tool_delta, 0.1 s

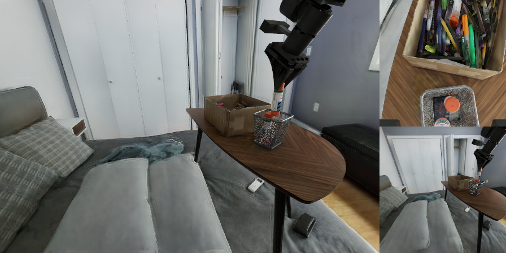R 272 108 541, -28 85 46, 86 1 51, 24. Camera 316, -1 40 92, 100 2 0

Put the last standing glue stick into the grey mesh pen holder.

R488504531499506499490
